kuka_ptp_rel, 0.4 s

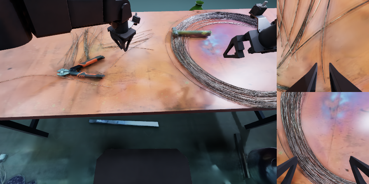R joints -30 51 22 -106 -54 -15 88, 560 -338 118, 40 9 -91, 22 -98 0, 99. L joints 82 -16 -103 59 92 4 -73, 677 89 42, -1 0 -100, -65 -76 1, 22. Torso joints 120. Base. Camera 219 24 429, 50 0 -87, -1 -100 0

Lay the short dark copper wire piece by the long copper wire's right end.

L: PTP_REL {A1 -0.89, A2 0.96, A3 -3.29, A4 -1.80, A5 1.37, A6 -0.94, A7 2.84}
L: GRIP(23.0)
